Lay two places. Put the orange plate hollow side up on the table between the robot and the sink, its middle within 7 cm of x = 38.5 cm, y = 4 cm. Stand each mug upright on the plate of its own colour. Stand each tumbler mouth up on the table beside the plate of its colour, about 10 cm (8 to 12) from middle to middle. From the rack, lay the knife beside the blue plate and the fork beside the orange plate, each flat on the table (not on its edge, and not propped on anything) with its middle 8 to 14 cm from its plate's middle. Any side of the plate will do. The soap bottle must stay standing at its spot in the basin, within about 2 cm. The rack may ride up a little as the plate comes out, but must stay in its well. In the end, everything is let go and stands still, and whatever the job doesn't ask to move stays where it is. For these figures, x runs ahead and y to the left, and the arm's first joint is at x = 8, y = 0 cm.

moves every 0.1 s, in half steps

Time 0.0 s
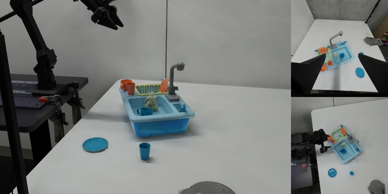C522 R473544545574566486484498401087

R503500501498498501500
R512504504494494502500
R522508506490488506500
R534510510484480509500
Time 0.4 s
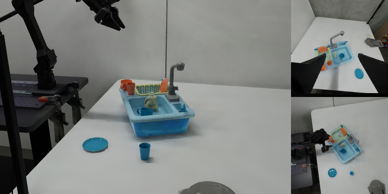C522 R476546546573568488490493401086

R545516516481474512500
R555522519476468514500
R561530523472462516500
R568538529470456516500
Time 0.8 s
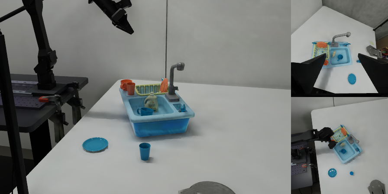C522 R485550549568573492511479403086

R572546533468452517500
R576554538466450518500
R576564543466446518500
R573572548466444518500
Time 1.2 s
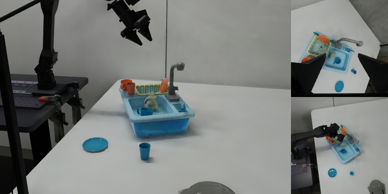C522 R502564558559581500552462424086

R570578551468442517500
R566582555467440515500
R559590556469440515500
R553592556473442513500
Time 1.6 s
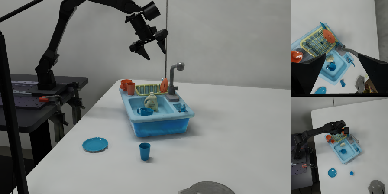C522 R514582569548588505582457461086

R546590555475444512500
R538588551477448512500
R530584548480452510500
R523576545482456509500
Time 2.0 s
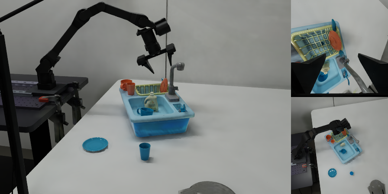C522 R521598578539592507592461494086

R516568539485462506500
R511554532489468505500
R509538522493478503500
R507522512496486502500
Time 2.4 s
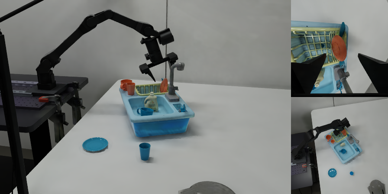C522 R523610585533594508592466519086

R504506505
hold
hold
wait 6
R502502499500500500495
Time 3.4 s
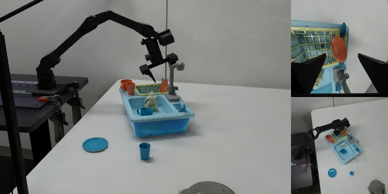C522 R523611585533594509592466521085

R503506501498500501495
R504508500500502500495
R504508500500500500495
R504510500500500500495
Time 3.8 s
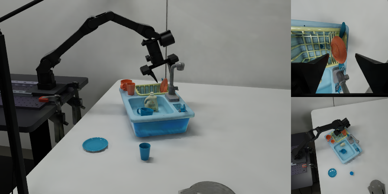C522 R524612586533594509592466521073

R506510498498500501495
R504510500498500501495
R504508500500500500495
R503508501500500500495
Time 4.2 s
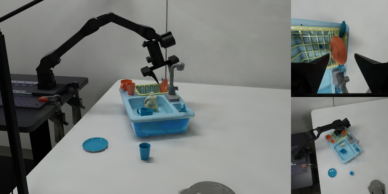C522 R524614586533594509592466521063

R504508500500500500495
R504510498500502500495
R503508501500500500495
R503510501500500500495
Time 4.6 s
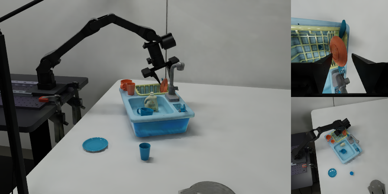C522 R525615586533594509592466521053

R502508499500500500495
R502504499500500500495
R500502500500500500495
R500500500500500500495
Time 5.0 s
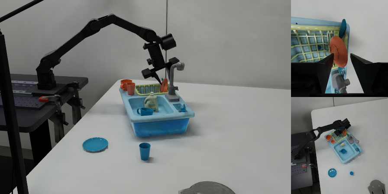C522 R525616586533594509592466521041

R500502500498500501495
R500498500500500500495
R498500501500500500495
R500502500500500500495
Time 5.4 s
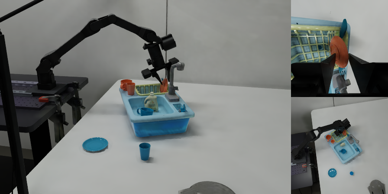C522 R525617586532594509592466521034

R501500502500500500495
R500498500500500500495
R500502500500500500495
R500502500500500500495
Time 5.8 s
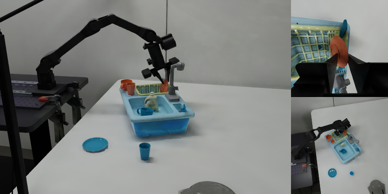C522 R525616586533594509592466521023

R499500498500502500495
R500500500500500500495
R498502501498500501495
R500500500500500500495
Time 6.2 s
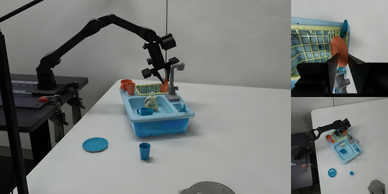C522 R525616586533594508592466521021

R501502502500500500495
R500502500500500500495
R500500500500500500509
R500496500
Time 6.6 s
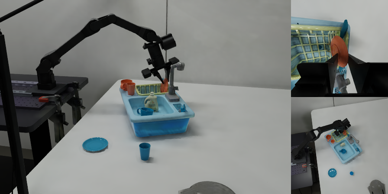C522 R525616586533594508592466521021

R502494499
R504490498
R503486501
R504480500
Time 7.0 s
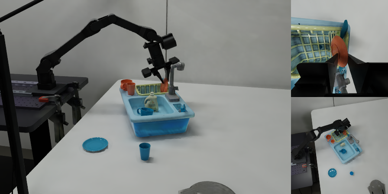C522 R525615586532595508592467521021

R504478500
R503480501
R500482500
R500482500
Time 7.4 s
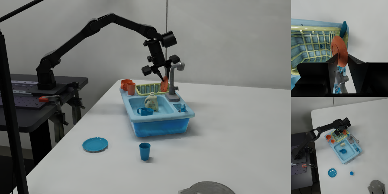C522 R525613586531595508592468521021

R500484500
R502488499
R503492501
R502494499
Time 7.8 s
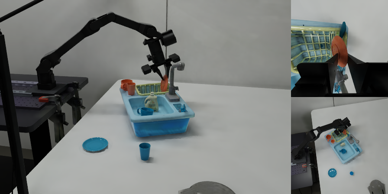C522 R525611586532594508592467521021

R502492499
R502494499
R503496501
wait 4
R497496499500500500505
R495494498
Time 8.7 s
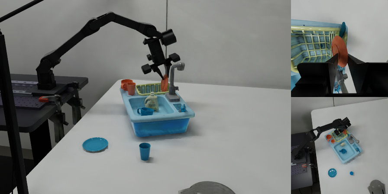C522 R525611586532594508592467521020

R493494499
R491496499
R491496499
R490500497501500502505
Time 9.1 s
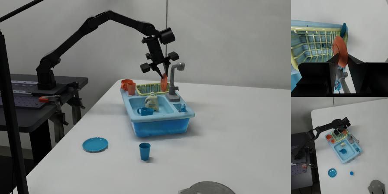C522 R524609585533594508592466521018

R491500499
R493500499
R491502499
R491504499500500500505
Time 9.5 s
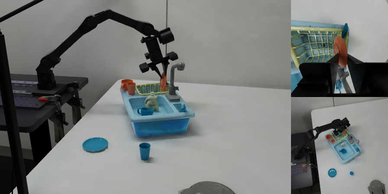C522 R522609585532594509592467520017

R491502499
R491500499
R493502499
hold
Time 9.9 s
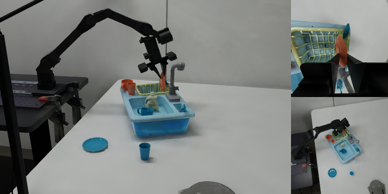C522 R521609585532594509592466520015

R500500500500500500505
hold
hold
R496500500500500504500
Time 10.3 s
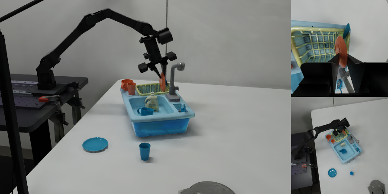C522 R521609585532594508592467520014

R493498499499500507500
R490496497497500508500
R492498497497500508505
R491500499497498510500
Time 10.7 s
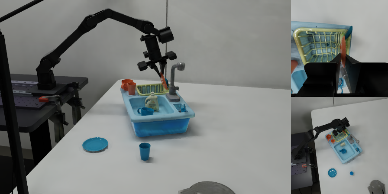C522 R520608584528596508594471521008

R491504499499500509495
R495504498500500504495
R497504499
hold
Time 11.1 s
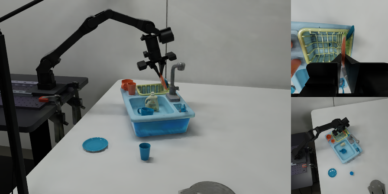C522 R519608584525597507594475521004

hold
R493500499498500505497
R484500498498500512497
R481498495497500514497
R481498495496500512498
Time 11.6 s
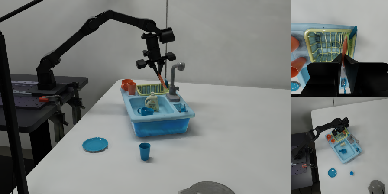C522 R516607584518598506596481521002

R481500495496500512498
R478502494497500514499
R476498495497500514499
R474494495496500512499
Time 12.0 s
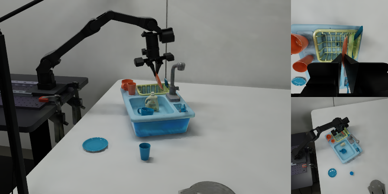C522 R512607583510599504597489522002

R474486495497500510499
R475480493499500507499
R475470491
R472462490
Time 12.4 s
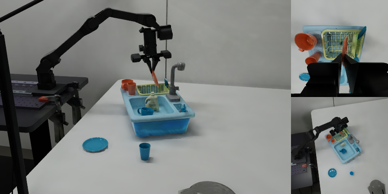C522 R507602582507600503597493522002

R456446481496514502499
R440432475496530500499
R431428468495538498499
R431430468495538498499
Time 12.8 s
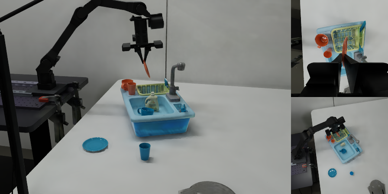C522 R496588577508600499600492503002

R431432468495538498499
R430432466494538496499
R430432466496536495499
R430434466496536495499
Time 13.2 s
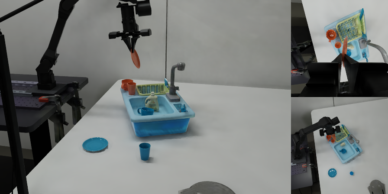C522 R483573570510599493597488478002

R457460479497522497499
R484488492497508499499
hold
hold
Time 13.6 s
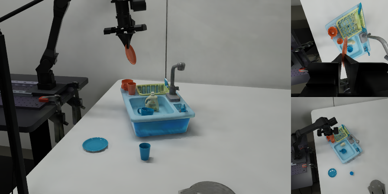C522 R479570568511599490595487472002

hold
hold
R498504501
R497514497500508500499
R493526492499516498499
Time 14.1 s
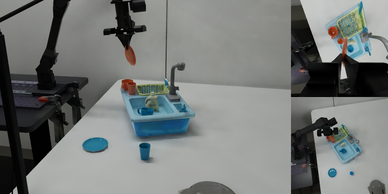C522 R478572568510599490594487469002

R490538487498524494499
R486548482497528493499
R478558479495532493499
R471564475496536491499
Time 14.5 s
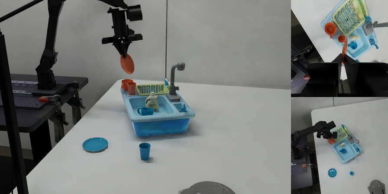C522 R474581564512598485585482451002

R463570474495540489499
R458572476495540489499
R451572475495540489499
R449568475497538488499
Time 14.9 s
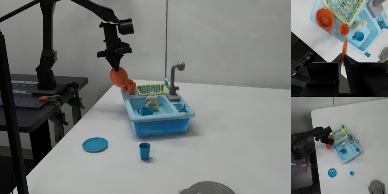C522 R465595559515596477567474431002

R449562475497534488499
R450556479498530490499
R456546483498526490499
R467532488499520492499
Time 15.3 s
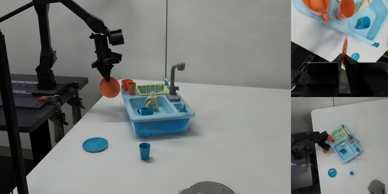C522 R455605555516595472550468420002

R479520491500512496499
R492508497
hold
hold
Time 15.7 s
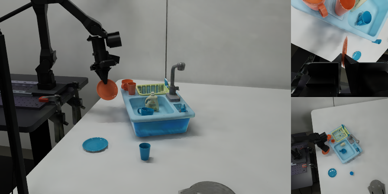C522 R453607554516595472547467418002

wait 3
R501512502499500498509
R501524502
R499530503
R498530501
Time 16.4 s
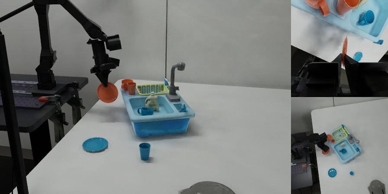C522 R453611554517594472547467418002

R498530501
R500528500
R501528502
R501528502
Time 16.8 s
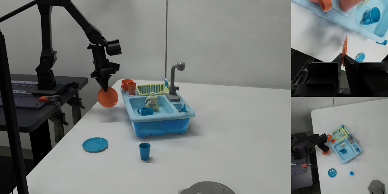C522 R453617555517594472547467418003

R499530503
R499530503
R499530503
R500528500
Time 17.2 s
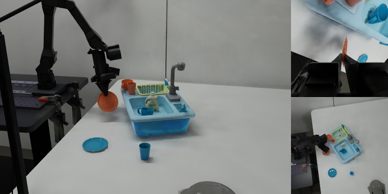C522 R453623555517594472547467418003

R498528501
R501528502
R498530501
R499530503
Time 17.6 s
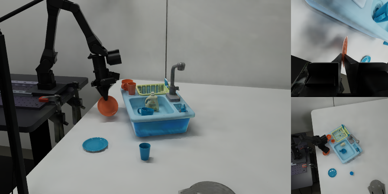C522 R452628556517594472547467418003

R499532503
R501528502
R497524508
R492520516
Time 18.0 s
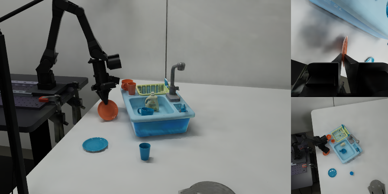C522 R452633556517594472547467418003

R492518516
R491520515
R491524515
R490524513
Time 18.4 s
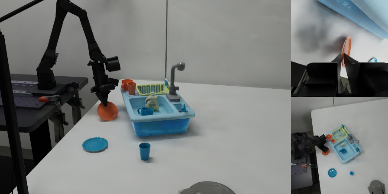C522 R451637560518594471546465418004

R491524510
R491528510501500502509
R491526510
R490528508499500503509
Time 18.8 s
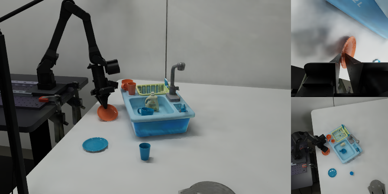C522 R450641562519594470546465419009

R492530507
R493522505501500502509
R495520504
R494526502
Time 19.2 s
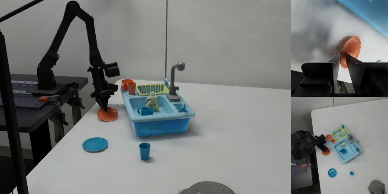C522 R450645563519593469546464419013

R494520502501500502514
R496508500501500502512
R496504500503500501507
hold
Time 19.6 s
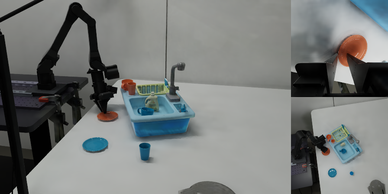C522 R448648563518594471547466418024

hold
hold
hold
R504476505
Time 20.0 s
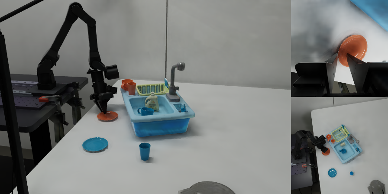C522 R449647563518594471547466418024

R506454509
R519428510499486503500
R527414508496472506500
R539406506496464506506
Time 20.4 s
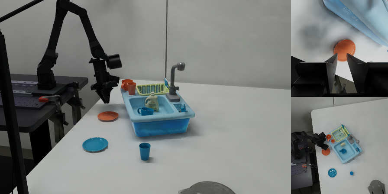C522 R453633565519594472557467425026

R540406503496462506506
R544408502495464504505
R545408503495462504500
R546410501494464502500
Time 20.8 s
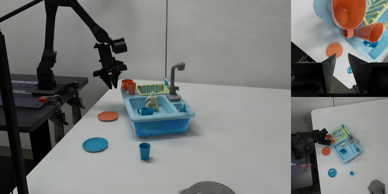C522 R462615566522594475576467444031

R546410501493464503500
R528446499494478502500
R509482501498492501500
hold
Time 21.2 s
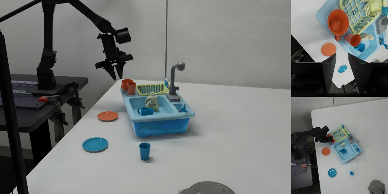C522 R467605566524594477583467455031

hold
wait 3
R504500498
R518496501500496500500
R539492506498490501500
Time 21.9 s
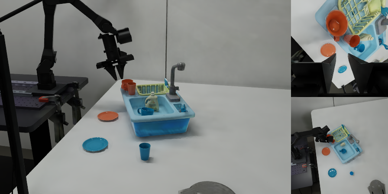C522 R470605566525594477583467456031

R559488508496484502500
R573490509496480502500
R586490510496478502500
R595492511496476502500
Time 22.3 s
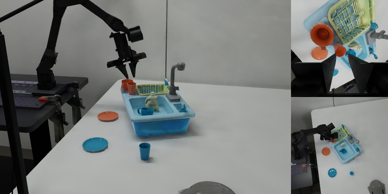C522 R482604568526594478588467467031

R603494508494474500500
R603500508492472501500
R602504506492470501500
R598510503492470501500
